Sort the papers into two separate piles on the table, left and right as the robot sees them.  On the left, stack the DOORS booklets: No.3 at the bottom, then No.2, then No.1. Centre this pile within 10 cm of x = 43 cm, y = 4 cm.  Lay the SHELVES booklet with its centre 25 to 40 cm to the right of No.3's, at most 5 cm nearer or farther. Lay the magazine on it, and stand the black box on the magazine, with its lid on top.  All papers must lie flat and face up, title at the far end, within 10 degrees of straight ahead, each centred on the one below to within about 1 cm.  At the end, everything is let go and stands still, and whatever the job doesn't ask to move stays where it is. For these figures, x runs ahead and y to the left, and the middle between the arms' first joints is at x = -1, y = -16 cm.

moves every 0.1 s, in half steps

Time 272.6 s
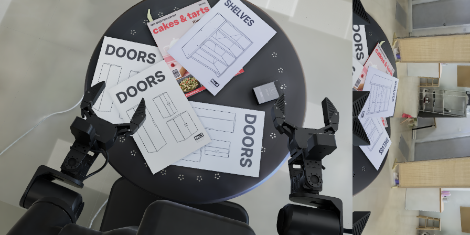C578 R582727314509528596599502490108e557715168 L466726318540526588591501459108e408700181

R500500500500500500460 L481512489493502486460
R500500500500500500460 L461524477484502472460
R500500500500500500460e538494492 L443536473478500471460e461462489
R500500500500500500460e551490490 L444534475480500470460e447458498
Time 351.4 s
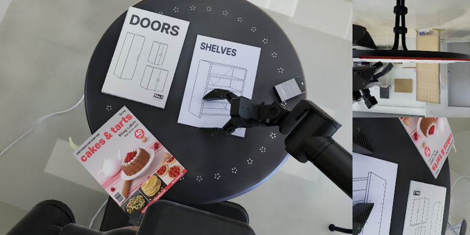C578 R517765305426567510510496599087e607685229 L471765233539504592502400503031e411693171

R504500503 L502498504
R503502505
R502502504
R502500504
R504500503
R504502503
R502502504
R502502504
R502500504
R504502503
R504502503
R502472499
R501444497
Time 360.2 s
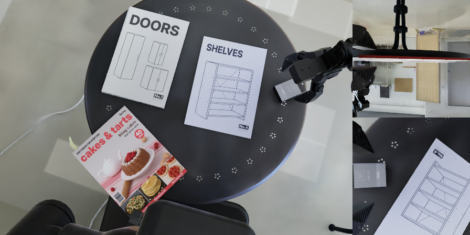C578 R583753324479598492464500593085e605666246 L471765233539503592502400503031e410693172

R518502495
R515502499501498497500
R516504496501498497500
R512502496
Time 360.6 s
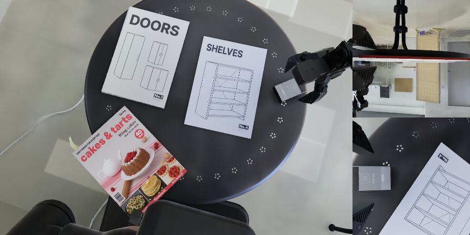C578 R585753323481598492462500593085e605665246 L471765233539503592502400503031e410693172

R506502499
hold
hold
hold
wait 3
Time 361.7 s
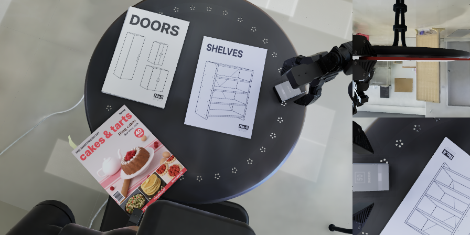C578 R584761324481598493463500593085e602669248 L470761234539504592502400503005e408691172

R491536496 L502454495e470478499
R497514495 L517464520500510496500e461494520
L533464546500520496496
L531458552503518496496
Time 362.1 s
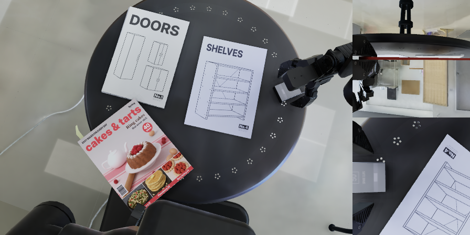C578 R583764323481598492462500593085e600670248 L474755239547506588502400506005e400689175

L533472551500520496496
L540480556500524496496
L540480565502524495496
L527482544502514495496
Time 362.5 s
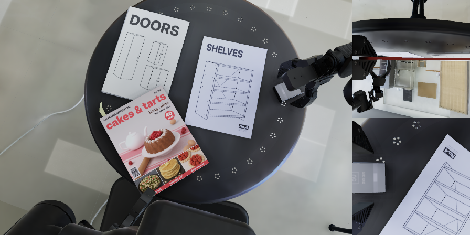C578 R583764323481598492462500593085e600670248 L481753249560507579501400508005e391690185

L525482545501514497496
L534486554499522498496
L539478568502526495496
L525482548503514496496e487506531
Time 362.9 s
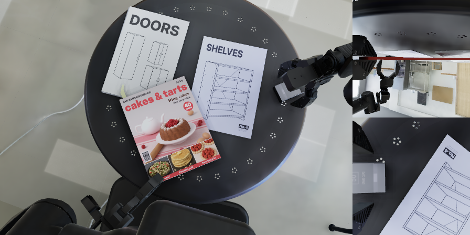C578 R583764323481598492462500593085e600670248 L487752259571508570501401511005e385692196

L526482547503514496496e489506528
L534486552498520496496
L535480569503524496496
L525480550504516495496
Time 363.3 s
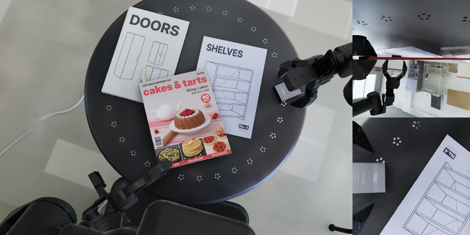C578 R583764323481598492462500593085e600670248 L494751268580509559502401513005e382694205

L526480547503516496496
L536484553498522496496
L538478570502524495496
L524480551503514496496
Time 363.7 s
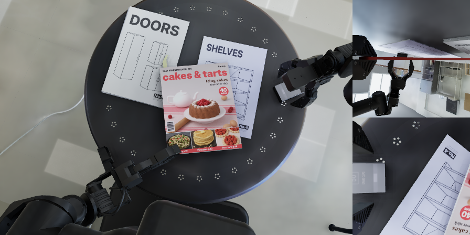C578 R583764323481598492462500593085e600670248 L500750278588509547502401515005e381696217

L524486546504514498496
L534488552498522496496
L538482570500524496496
L522484552504514498496e515516537
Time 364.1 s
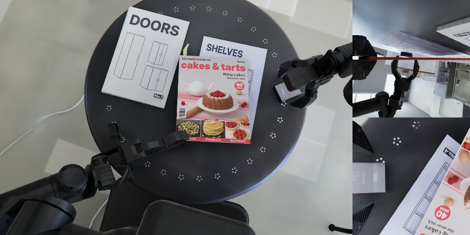C578 R583764323481598492462500593085e600670248 L506749287594508533503401517005e383699228

L520486544504512498496
L525492541498516496496
L525488550501514497496
L520490539501512497496
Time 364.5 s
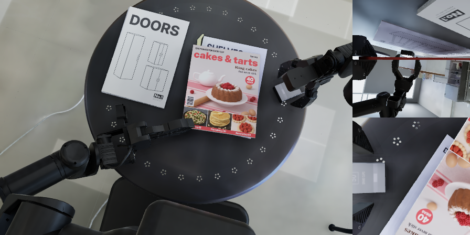C578 R583764323481598492462500593085e600670248 L511748295597508523504402518005e387702236

L516492528501510497496
L513494520501506497496
L509500513
L505508506
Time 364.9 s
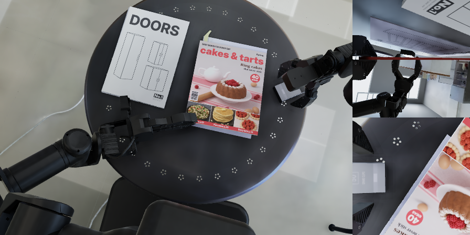C578 R583764323481598492462500593085e600670248 L512749298598508520504402518005e390704240

L505508504
L505506504501502497496
L505506504
L505506504
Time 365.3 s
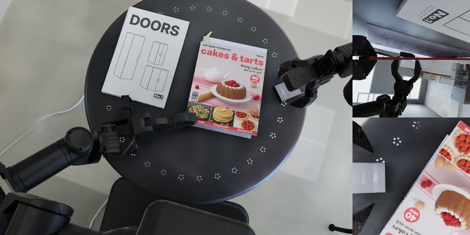C578 R583764323481598492462500593085e600670248 L513752299598508519504402517005e391705241

hold
L503496501
L502496499
L502496499
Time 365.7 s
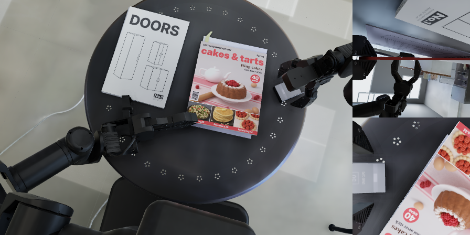C578 R583764323481598492462500593085e600670248 L513752299598507519504402517005e392706241

L502496499
L502496499
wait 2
L499498503
L498500505
L498502505
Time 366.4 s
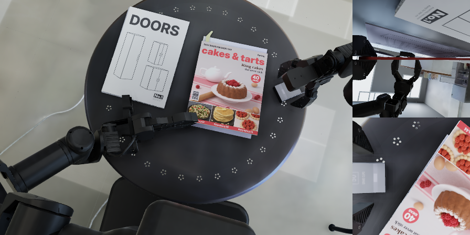C578 R583764323481598492462500593085e600670248 L513752300598507519503402517005e392706241

L498502505
hold
hold
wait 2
R500500500500500500460 L501508502493502513528
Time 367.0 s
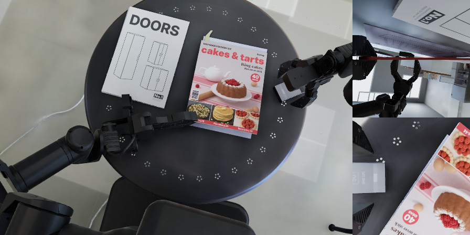C578 R583764323481598492462500593082e600670248 L513752300598509518505402519007e392706241

R500500500500500500460 L503518501486502525528
R500500500500500500466 L501516502488502529522
R500500500500500500484 L500512500488502529508
R500500500500500500491 L499512498485504528500
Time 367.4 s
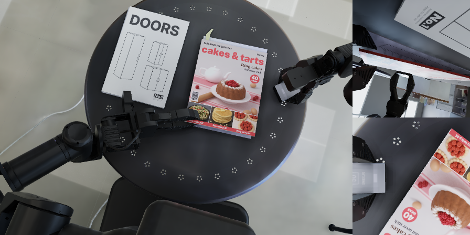C578 R583764323481598492462500593053e601670248 L513756300594530514525408529031e389703243

R500500500500500500491 L499510498487504527500
R496470502500500500491 L498510501489502528500
R494440501 L500508500487502527500
R494448505 L500504500493502517500
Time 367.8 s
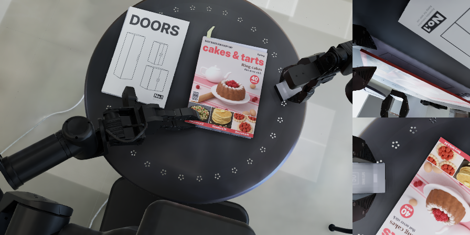C578 R583758323482598492463501593053e603668246 L513759300587548509542417537031e388701245

R468470507501508502490 L486498489
R441482503500516500490 L468504473
R434482502501514502490 L466508473
R434488502501514502490 L468506472
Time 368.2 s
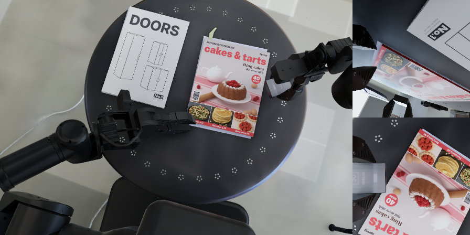C578 R573755324481598494473501596053e605667245 L509758296587549509543417536031e384697244

R430494504500516500490 L465506471
R425496502501514502490 L465508471
R422496502501514502490 L456496466
R426498500498516501490 L444484461
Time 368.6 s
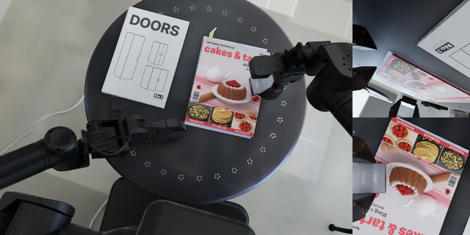C578 R560754324481598497486500599053e604668246 L501756290587549509543417536031e378690242

R422498502499516503490e476522515 L441482454e453426491
R449498501501508502490e483520506 L463492467e473456491
R448500500501508502490 L463492467
R441500503500514500490 L451482465
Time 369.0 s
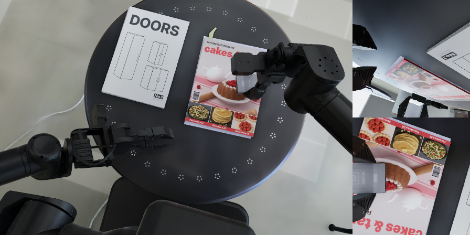C578 R549754325480598499496500600053e600671248 L492752284587548510542417536031e371676243

R422498502498514501490 L442484453
R451498500499508503490 L464494465
R470506499501504502490 L468496464
R482516500 L463488467
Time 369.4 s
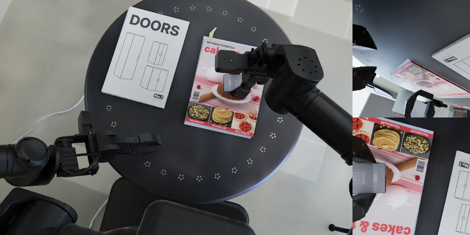C578 R540755325480598500503500600053e595673251 L484748279587548511542417536031e370657254

R477518498500502500490 L462494461
R482514500500504500490 L467498465
R487512500 L474498475
R488508499 L480498483
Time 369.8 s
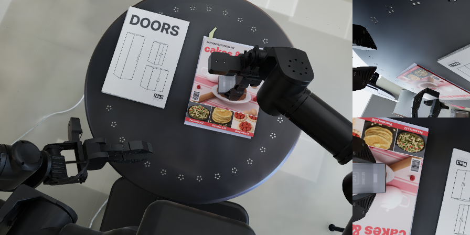C578 R537758325480598501505500600053e593675252 L479746274587549509543417536031e373645263

R494510501 L488502490
R498514501 L495504494
R497516499 L496504497
R497516499 L496504497
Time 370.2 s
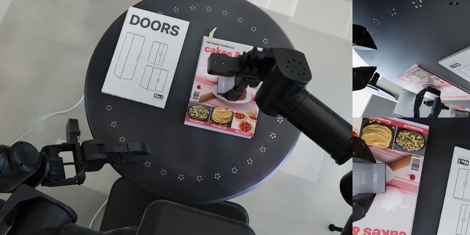C578 R537760325480598501505500600053e592676252 L478746273587549509543417537031e374644263

R497516499 L496504497
R497514499 L496504497
R495508498 L497504499
R496504500
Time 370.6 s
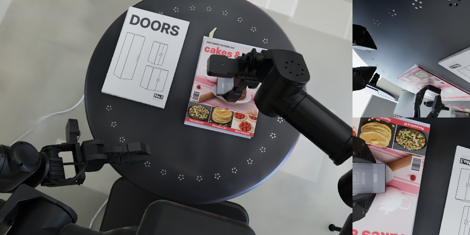C578 R537762325480598501505500600053e592677252 L478746273586550509543418537031e374644263

hold
hold
hold
hold
hold
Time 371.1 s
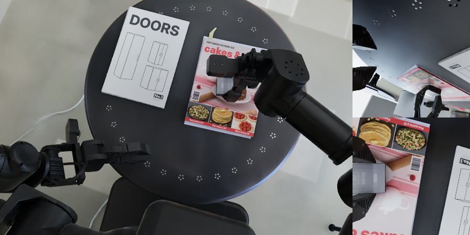C578 R537762325480598501505500600053e592677252 L478746273586550509544418537031e374644263

hold
hold
R500500500500502500532 L527506509500498509500
R500500500500502500532 L555514519503496519500
R499500498498500501526 L556498517503496510500
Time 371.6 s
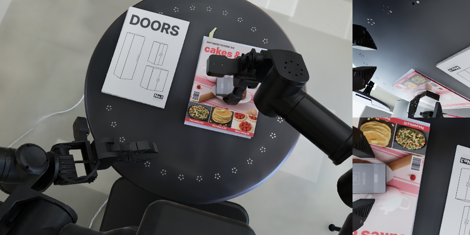C578 R537763325480598501505500600078e592676252 L483749275581558510551422537031e371653257

R499468498500500500511 L551496517502496508500
R500438500 L553506520503496514500
R501432506 L556498521503494510500
R521470528501510511500 L560496530504494512500
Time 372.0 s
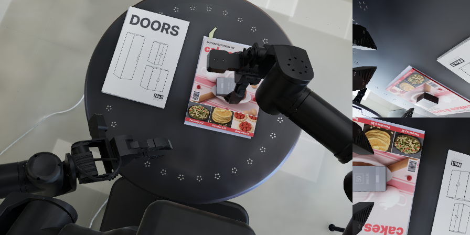C578 R536753326478598501505500600084e593673252 L493752278573567513559428537031e371676240

R539502545498522519500 L568504528505494518500
R543514536498520514500 L557498520505496509500
R536514535498518514500 L558498517503496510500
R539514545499522521500 L559512524503496519500
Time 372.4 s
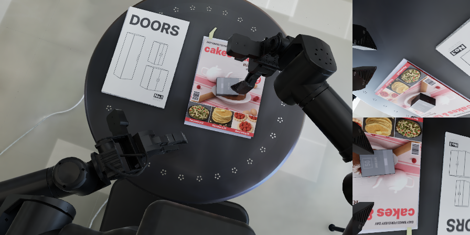C578 R544755334467594504519502598084e594675251 L503754282563576517567436538031e383698233

R535512538499520516500 L557500516503498510500
R534514536498520514500 L554504517504498512500
R535514547499522521500 L562512520503496519500
R534512536498518514500 L556504514501496511500
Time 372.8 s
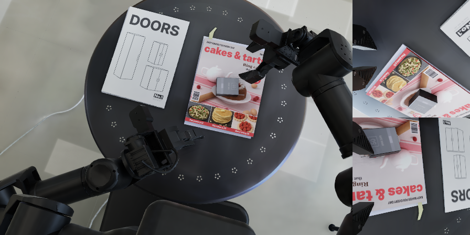C578 R551758343457590509532506595084e591677252 L514756286554582520573443538031e401713235

R536514535498518514500 L555504515502498513500
R531512543500520518500 L555512519503496519500
R536512535498520514500 L556504517504498512500
R515520517499510507500 L528518511
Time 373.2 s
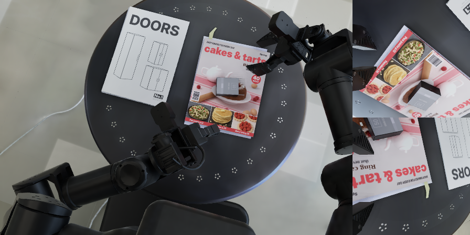C578 R557761350449585514542510590084e585678256 L524758289545586523577449539031e415719238

R501524506 L509530509
R500522500 L503528505
R502520499 L503518505
R502516499 L504512507
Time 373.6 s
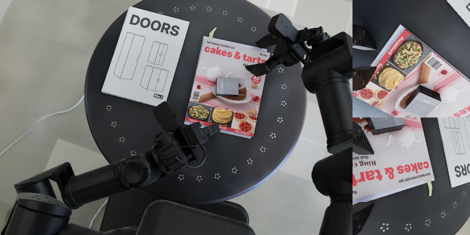C578 R557765350449585515542510590084e581679257 L524763290545586523577450539031e416720239

R498510492 L504506512
R497504486 L502504513
R500502487 L501504511
R499502489 L498504505
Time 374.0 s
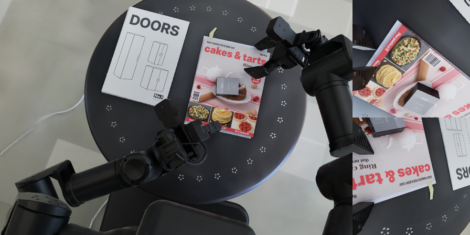C578 R556765348449585515542509590084e584680255 L525763292546586523577449538031e417720240

R495502489 L497504504
R495502489 L497504504
R495500489 L497504504
R496500493 L496504502
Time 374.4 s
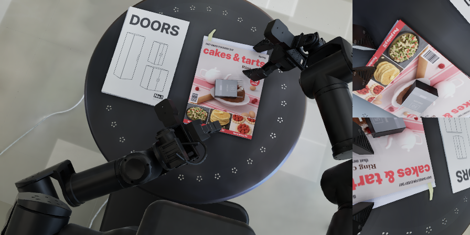C578 R555765347449585515542509590085e586681253 L525763292546586523577449538031e417720240

L496504502
L499504503
L498504501
L496504502
L496504502
L498504501
L498504501
L496504502
L496504502
L498504501
L498504501
L496504502
R502502504 L496500497
R502502508 L495494496
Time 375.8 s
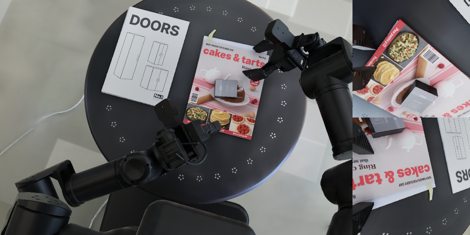C578 R555765347449584515542510590085e586681253 L525763292545586523577450539031e417720240

R503502510 L496494493
R503504505 L501494502
R504508503 L504498507
R503506501 L504498507
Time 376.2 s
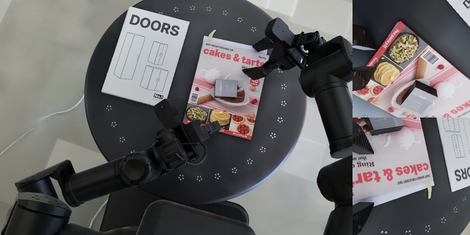C578 R555766348448584515542510590085e584680254 L524763292545587522577450539031e417720240

R504506500 L503496505
R504506498 L502496504
R504504498 L501496502
R504504498 L501496502
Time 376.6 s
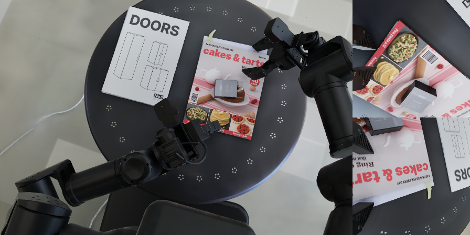C578 R554766348448584515542510590085e584680254 L525763292545587523577450539031e417720240

R504506500 L501498502
R504506500
R504504498
R504504498
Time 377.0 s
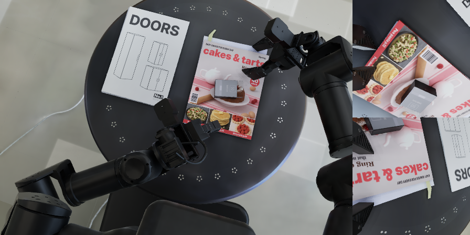C578 R555766348448584515542510590085e584680255 L525763292545587522577450539031e417720240

R504504498
R504504498
R504502498
R504502498
R504502498
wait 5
L502500504
L503500505
L500500504
hold
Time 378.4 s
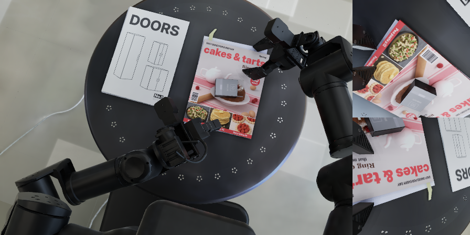C578 R555766348449584515542510590085e585680254 L525762293545586523577450539031e416719240

R502474499 L491484482
R502448499 L483464466
R523432488 L464450451
R543426478505496504500 L449444445
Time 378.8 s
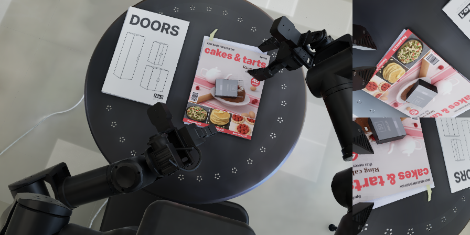C578 R560759344450585514543511590085e592679250 L519754287545586523577449538031e412718237

R561442474 L450450451
R553454475 L459456458
R540462477 L464464465
R521472489 L479478477
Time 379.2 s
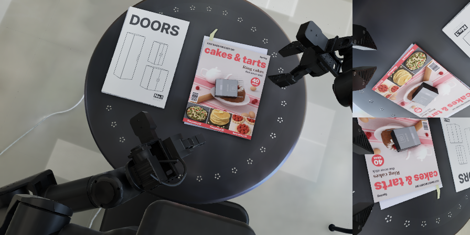C578 R572752338450585514543510590085e603676243 L511745280545586523577449538031e404715234

R517476494 L492494488e488492508
R516474492 L495502496e493494513
R517474494 L500502496
R509474495 L501502497
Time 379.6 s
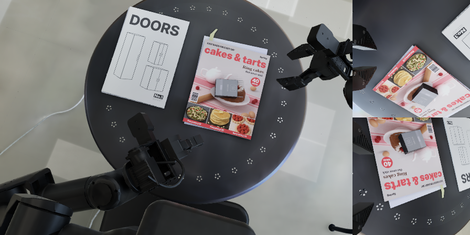C578 R577750335450585514543511590085e606675240 L511745279545586523577449539031e403714235

R505478497 L501502497
R503480501 L501502497
R501480502
R501478502
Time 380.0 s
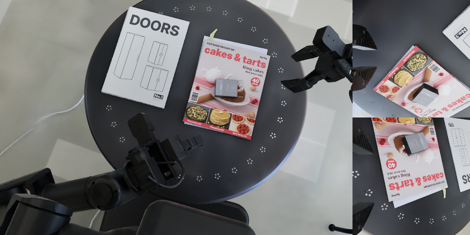C578 R579749333450585514543511590085e608674238 L511745279545586523577449539031e403714235

R501480502 Le496496513
R499480503 Le495494516
R496482505
R492484506
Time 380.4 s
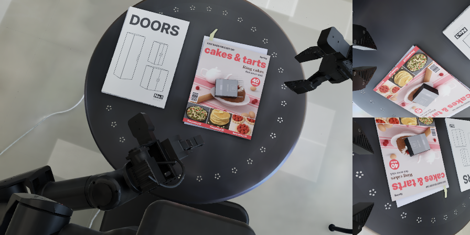C578 R581748332450585514543511590085e609673237 L511745279545586523577450539031e402714237

R488484508
R488486508
R489486510
R489486510
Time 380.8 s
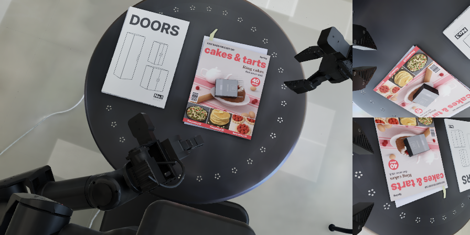C578 R581748333449585514543511590085e609673237 L511745279545586523577450539031e402714237

R492488506
R496492505
R496496502
hold
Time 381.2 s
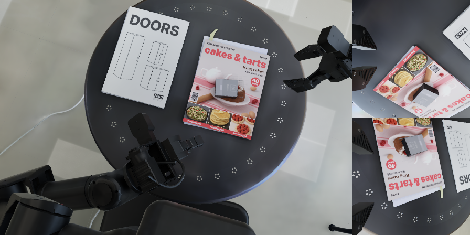C578 R580747333449585515542510590085e609673237 L511745279545586523577450539031e402714237

hold
hold
hold
hold
